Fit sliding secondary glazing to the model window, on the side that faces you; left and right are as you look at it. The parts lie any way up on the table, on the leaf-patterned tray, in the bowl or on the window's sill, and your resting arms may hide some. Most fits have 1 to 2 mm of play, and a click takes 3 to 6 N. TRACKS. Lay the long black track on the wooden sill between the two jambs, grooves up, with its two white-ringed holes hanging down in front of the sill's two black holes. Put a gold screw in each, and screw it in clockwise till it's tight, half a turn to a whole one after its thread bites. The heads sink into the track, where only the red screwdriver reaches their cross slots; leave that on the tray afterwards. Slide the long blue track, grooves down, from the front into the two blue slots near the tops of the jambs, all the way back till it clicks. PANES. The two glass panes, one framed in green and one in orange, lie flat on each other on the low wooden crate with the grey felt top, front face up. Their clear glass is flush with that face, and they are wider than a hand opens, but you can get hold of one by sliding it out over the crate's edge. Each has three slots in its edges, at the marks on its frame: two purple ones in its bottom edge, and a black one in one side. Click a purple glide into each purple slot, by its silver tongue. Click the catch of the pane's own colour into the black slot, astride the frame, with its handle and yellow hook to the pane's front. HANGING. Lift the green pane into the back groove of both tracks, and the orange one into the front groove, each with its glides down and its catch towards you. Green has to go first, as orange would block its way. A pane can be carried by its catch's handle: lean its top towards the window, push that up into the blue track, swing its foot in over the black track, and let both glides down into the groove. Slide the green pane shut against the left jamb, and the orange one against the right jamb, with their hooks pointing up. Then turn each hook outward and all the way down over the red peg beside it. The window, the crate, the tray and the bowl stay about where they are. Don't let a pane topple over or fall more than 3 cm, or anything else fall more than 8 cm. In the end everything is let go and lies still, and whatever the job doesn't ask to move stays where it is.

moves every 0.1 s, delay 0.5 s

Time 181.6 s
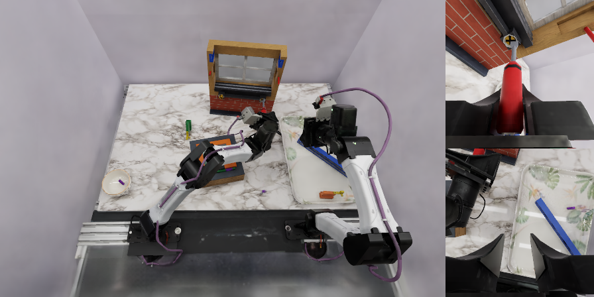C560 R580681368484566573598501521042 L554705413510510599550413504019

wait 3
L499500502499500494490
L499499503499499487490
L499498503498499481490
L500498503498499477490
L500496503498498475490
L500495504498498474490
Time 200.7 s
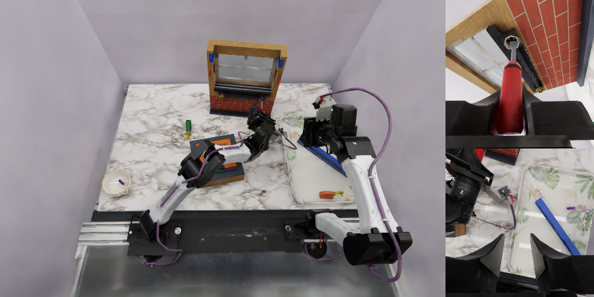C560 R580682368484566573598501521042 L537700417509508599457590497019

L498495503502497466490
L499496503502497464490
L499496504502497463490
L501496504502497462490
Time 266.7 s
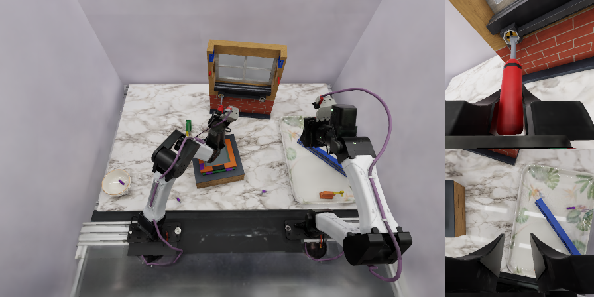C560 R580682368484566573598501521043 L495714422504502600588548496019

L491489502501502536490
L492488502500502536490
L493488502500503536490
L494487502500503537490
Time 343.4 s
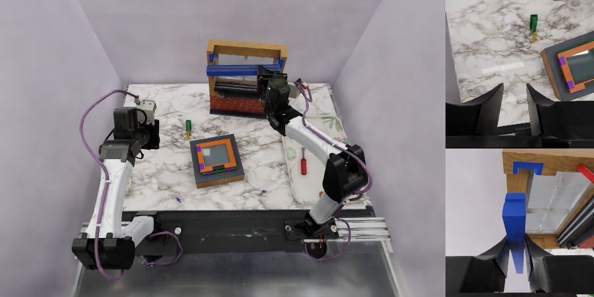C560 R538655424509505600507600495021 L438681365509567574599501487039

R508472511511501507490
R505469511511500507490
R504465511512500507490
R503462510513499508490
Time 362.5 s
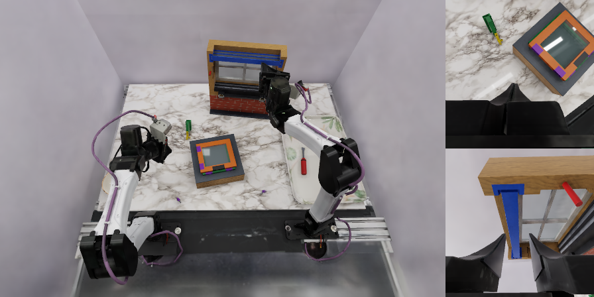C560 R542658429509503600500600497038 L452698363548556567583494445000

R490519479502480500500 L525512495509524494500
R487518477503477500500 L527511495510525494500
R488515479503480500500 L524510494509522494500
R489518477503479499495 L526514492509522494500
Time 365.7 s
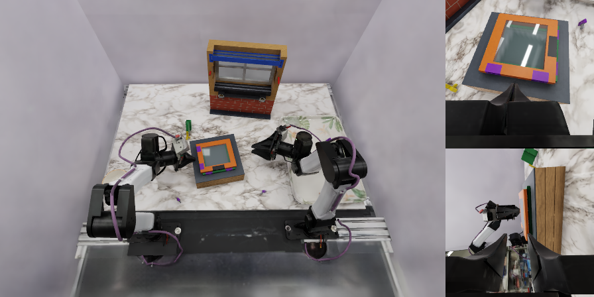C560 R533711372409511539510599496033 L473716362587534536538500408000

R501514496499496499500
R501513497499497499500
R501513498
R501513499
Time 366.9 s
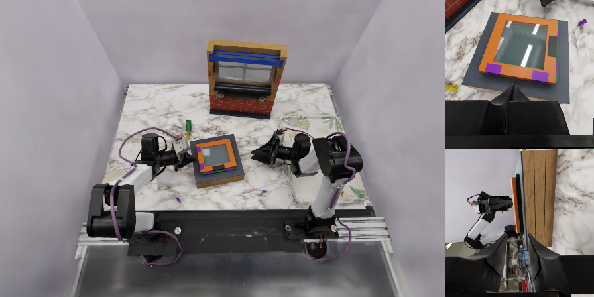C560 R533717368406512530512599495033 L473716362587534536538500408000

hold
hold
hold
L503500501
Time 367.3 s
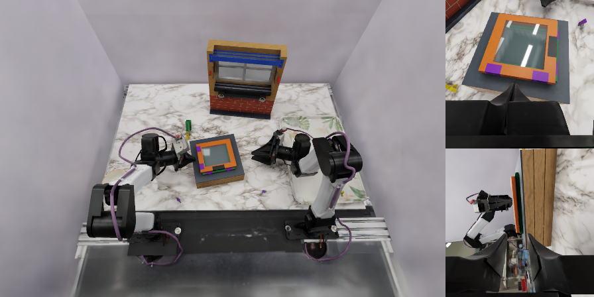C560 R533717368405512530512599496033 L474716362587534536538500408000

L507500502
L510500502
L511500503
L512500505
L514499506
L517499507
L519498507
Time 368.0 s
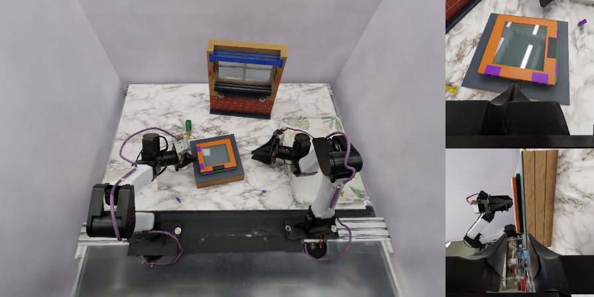C560 R533717368405512530512599497033 L475716362587534535537501407000

L518498508
L516497508
L513496509
L508495509
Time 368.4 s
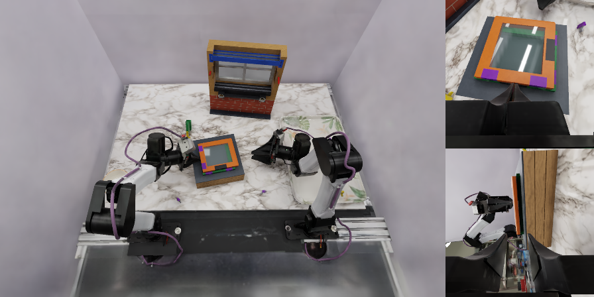C560 R533717368405512530512599497033 L479717362587535535537501407000

L507494509
L507494509
L510493509
L511493509
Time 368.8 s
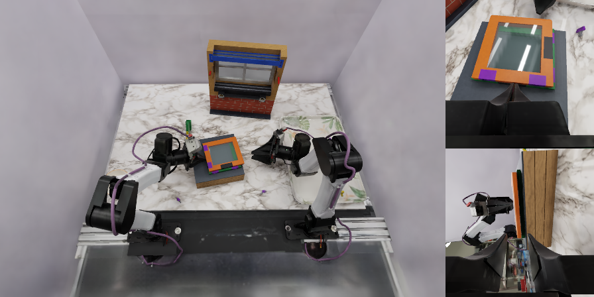C560 R533717368405512530512599497033 L485717363587535534536500407000

L509492509503499499500
L506491510503499499500
L504491510503499499500
L503491509503499499500
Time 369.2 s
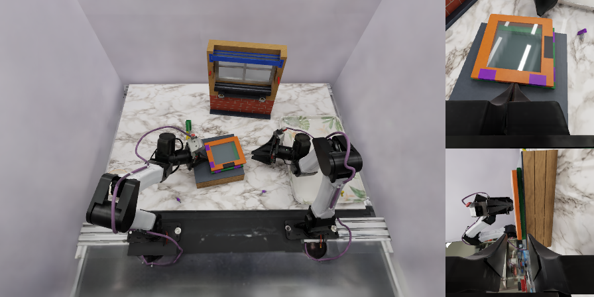C560 R533717368405512530512599496033 L487718363587536535537499407000

L503491509503499499500
L502491509
L502491508
L502492507
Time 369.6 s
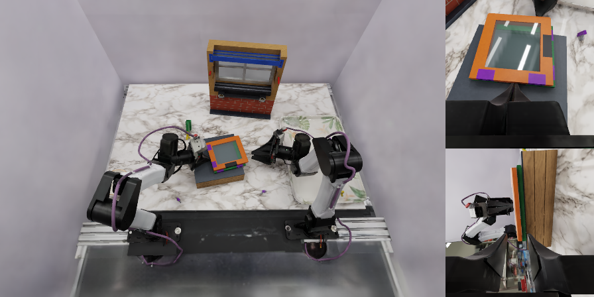C560 R533717368405512530512599496033 L489718363587536534537499407000

L501494505
L501496502
L500498501
hold
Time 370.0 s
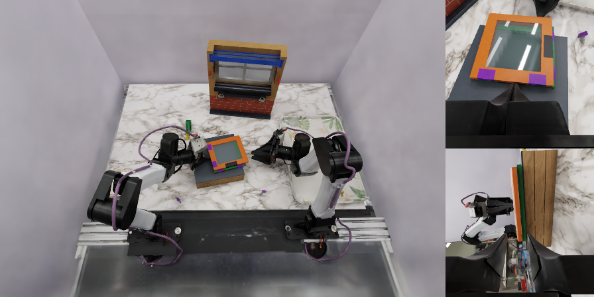C560 R533717368405512530512599496033 L489718364587536535538499407000

hold
hold
hold
R490501509500498500500 L490492498
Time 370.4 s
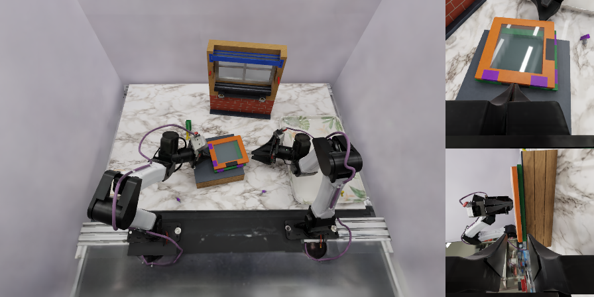C560 R533717368405512530512599496033 L489716365587535536538501408000

R481502517500497500500 L479485496
R482502516500497500500 L481485494
R482510510497498499500 L482480492
R486515503494499499500 L488484488498503501500
R487515503494499499500 L488485487496503502500
R487514504495500499500 L487486488497503501500
R489513503496500499500 L489490488496503501500
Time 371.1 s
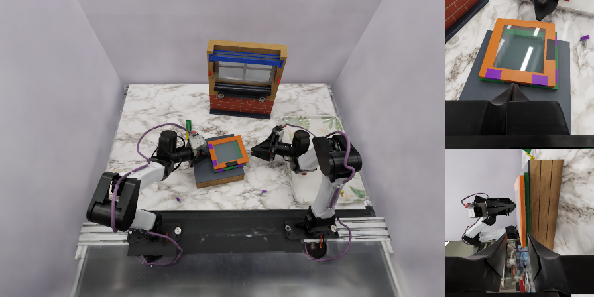C560 R531714372405510529511599501033 L487714366586534538540501408000

R491512503496500499500 L491495487496503501500
R492512502496500499500 L493497487496503501500
R492512502496500499500 L494497488497503501500
R490512501497500499500 L495498490498502501500
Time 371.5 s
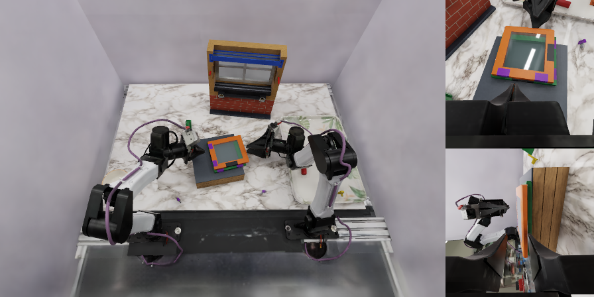C560 R528715374404510527511599500033 L483706366586532539540503408000

R488512501497500499500 L496500491
R488512501497500499500 L497501492
R491512501497500499500 L497502493
R494511501497501499500 L498501493
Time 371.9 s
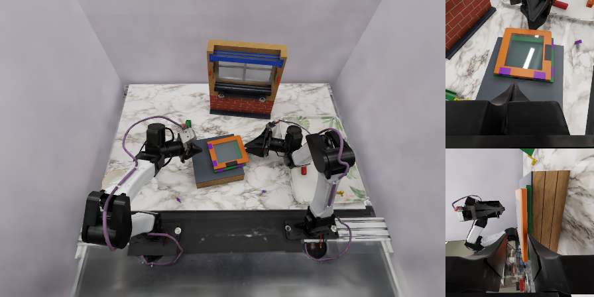C560 R526715375404510527511599500033 L481703365586533538540502408000

R496511500497501499500 L498501494
R496511499497500499500 L498501494
R496511498 L499501496
R496511498 L499501497
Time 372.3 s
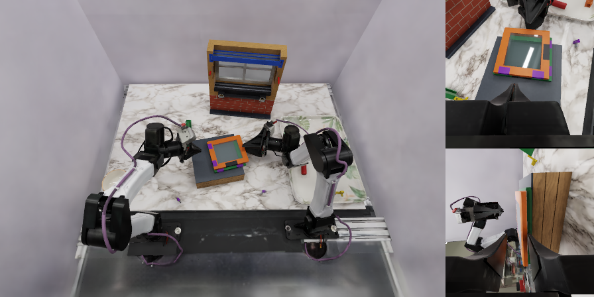C560 R524715376404511526511599499033 L480702365586534537539502408000

R496510499 L500501498
R497506499
R499502500
hold
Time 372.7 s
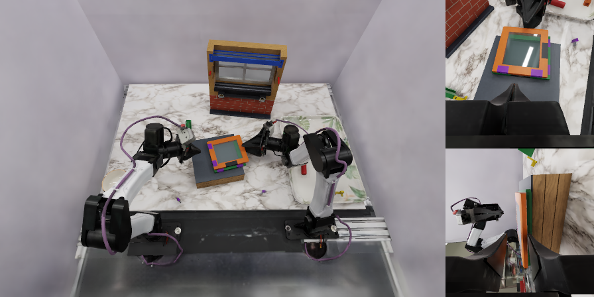C560 R523715376404511527511599499033 L480702364586534537539501408000

R500499501501501500467
R500499501501500500467
R500499500501500500480
R500499500501500500481
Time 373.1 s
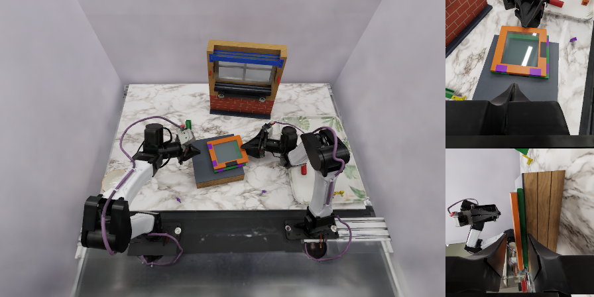C560 R522718376404513526512599496033 L480703363587535536538501407000

R500499500501500500481
R500499500501500500481
hold
hold
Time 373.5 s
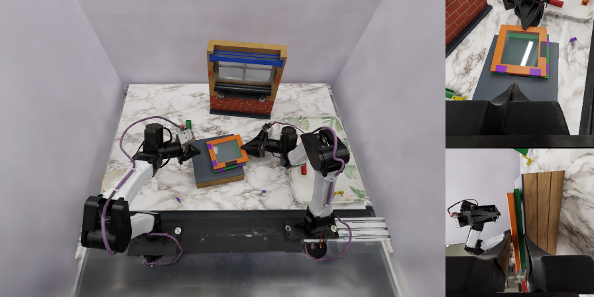C560 R522718376404513526512599496020 L480703363587535536538501407000

hold
hold
R500499500500500500517
R500499500500500500517
R500499500500500500516
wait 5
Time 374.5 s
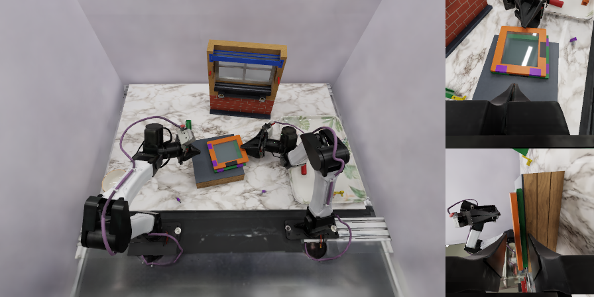C560 R522718376404513527512599496035 L480703363587535536538501407000

hold
R508499498
R514498497
R518498496
R516498494
R515498492
R513497490
R513498490
R513498491
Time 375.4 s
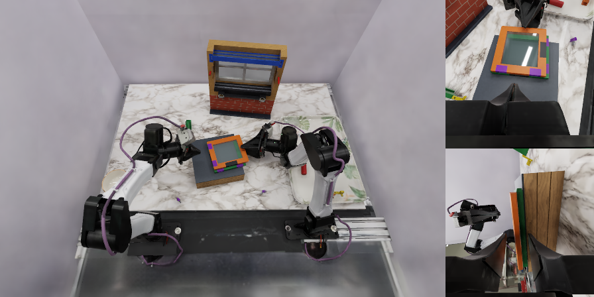C560 R523718376404513527512599496036 L480702363587535536538501407000

R513498491
R513499490
R510499490
R507499492
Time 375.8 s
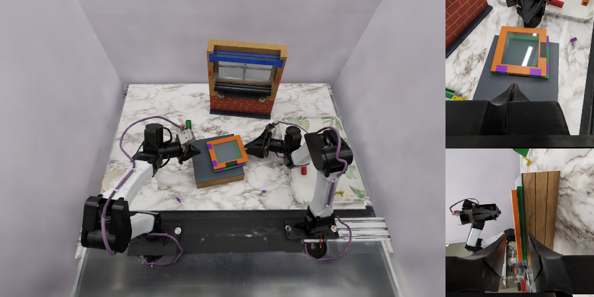C560 R527718376405512527512599497036 L480702363587534536538501407000

R505499492
R504500493
R504499493
R504499493
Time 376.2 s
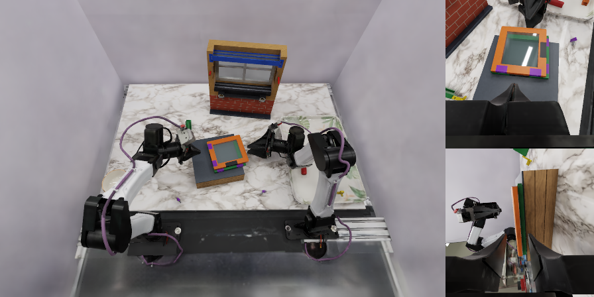C560 R530717375405512527512599497036 L480702363587534536538501407000

R503499495
R502500497
hold
hold
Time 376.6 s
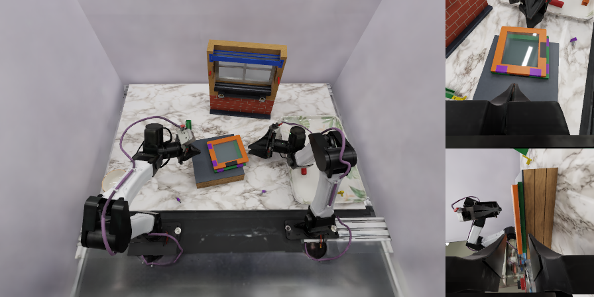C560 R530717375404512527512599497036 L480702363587534536538501407000

hold
hold
hold
L506514502
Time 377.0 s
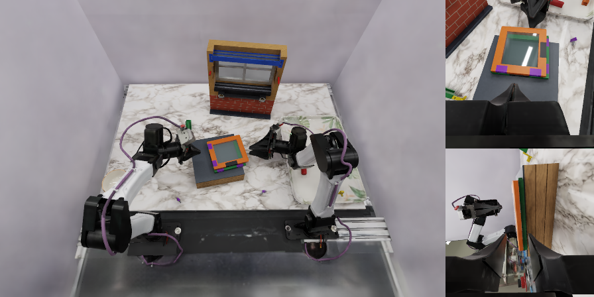C560 R531717373404512526512599497036 L480702363587534536538501407000

L512526504
L511526503
L513529505498500500500
L512522508
L511517508
L512517505
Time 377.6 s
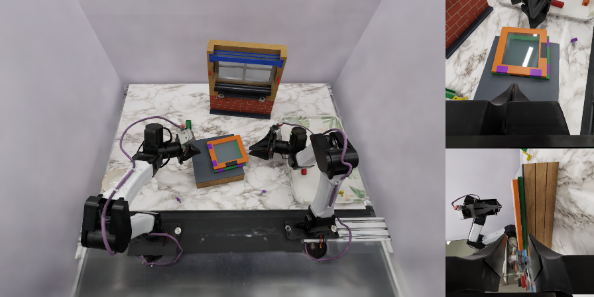C560 R531717373404512526512599496036 L480703364587534536538502408000

L513512505
L510509505
L510509503
L509507503
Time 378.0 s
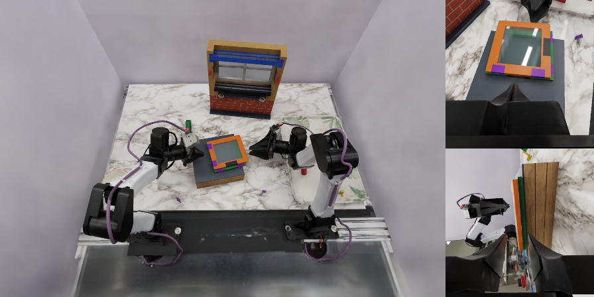C560 R531717373404512526512599496036 L483711364587534535538500407000

L511506503
L511507502
L509506503
L509504505
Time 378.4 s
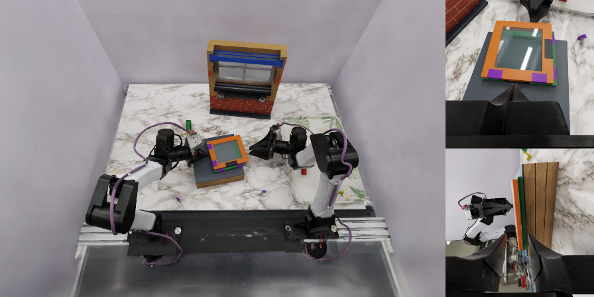C560 R531717373404512526512599496036 L487713366587534535537501407000

L510503505
L510503505
L508502505
L506501505
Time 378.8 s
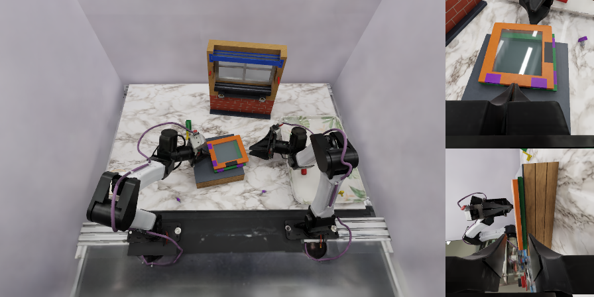C560 R531717373404512526512599496036 L489714366587534535537501407000

L505500505
L505499505
L504499505
L504500505
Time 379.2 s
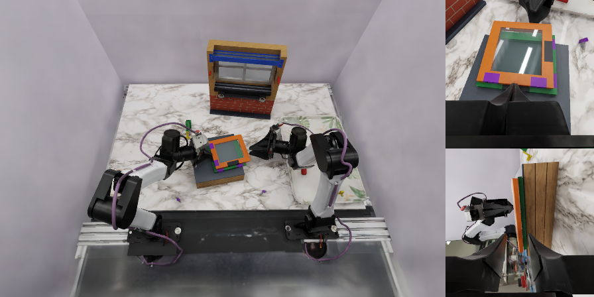C560 R531717373404512526512599496036 L491715366587534536538501407000

L504500504
L502500503
hold
hold
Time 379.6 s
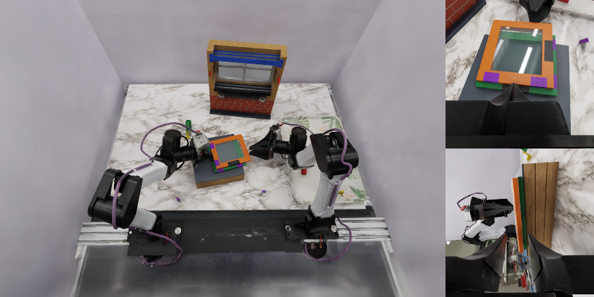C560 R531717373404512526512599496036 L491715366587534536538500407000

hold
hold
R491502506501500503500 L490491498
R483503512502499505500 L480485496
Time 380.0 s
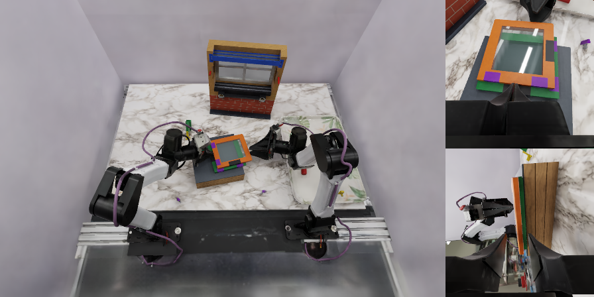C560 R531717373404512526512599496036 L492715367587535536538501408000

R483503512502499506500 L481484495
R484498511503499504500 L482479493
R489491507504500503500 L488480490501504500500
R491489507504500502500 L489482488499504500500
R492492506503500502500 L489484489499503500500
R492493505 L491487489499503500500
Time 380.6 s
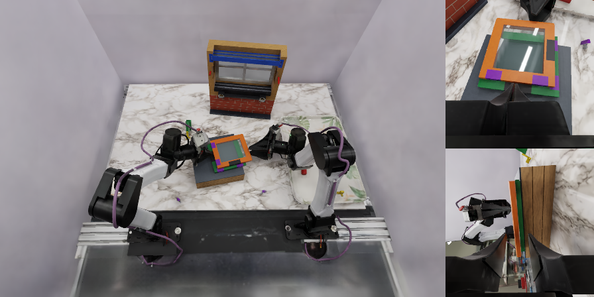C560 R530719375404511526510599495036 L490714368586535537540500408000

R493494504 L493490489499504501500
R493496504 L494492490499504501500
R493497504 L494491491500503500500
R493497504 L493490491
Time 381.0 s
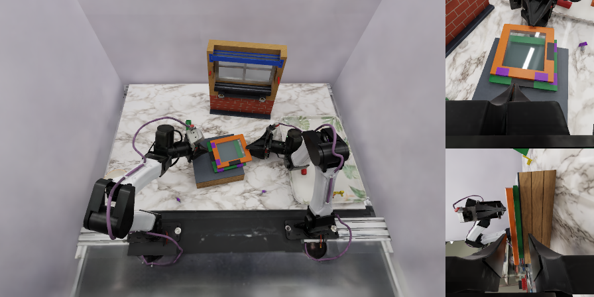C560 R528720376404509526508600496036 L486707368586534538540501409000

R493497504 L493490491
R494498503 L495492492501503500500
R494498503 L497494493501503500500
R494498503 L498497493500503500500
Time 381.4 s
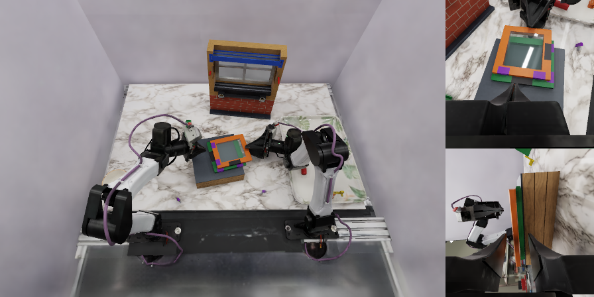C560 R527719376404508526507600497036 L485704367586535538540500408000

R494498503 L498497493500503499500
R495498502 L498496494501503499500
R498498502 L498496494501503499500
L498496495501503500500
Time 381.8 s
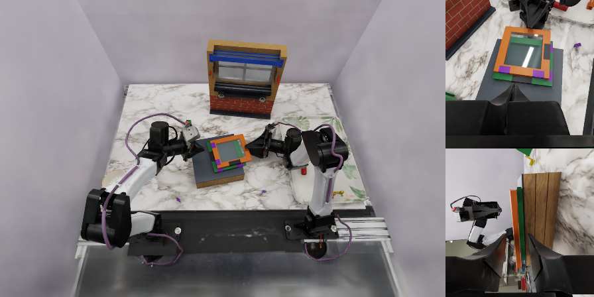C560 R527719376404508526507600497036 L483702366586535538540500408000

L499498496
L500499498
hold
hold
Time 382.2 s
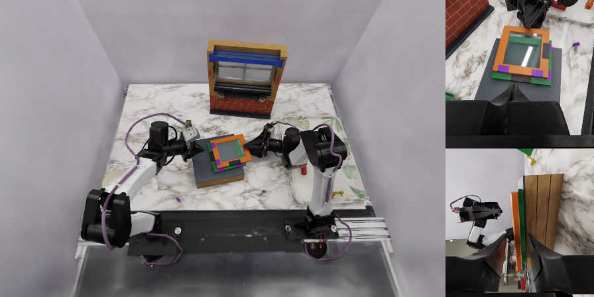C560 R525718377404507525507600498036 L483702366586535537540500408000

hold
R500500500500500500465
R500501500500500500465
R500501500500500500477
